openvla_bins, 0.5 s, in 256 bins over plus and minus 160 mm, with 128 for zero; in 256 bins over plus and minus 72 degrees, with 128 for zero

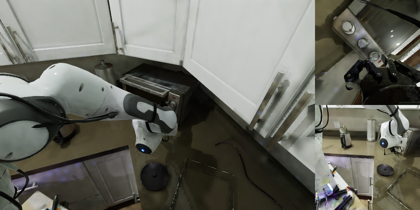R 81 4 840, 39 -49 78, -65 -74 -14, 49. Camera 726, 0 -79 -61

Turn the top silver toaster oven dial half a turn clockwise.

128 128 129 128 128 128 142
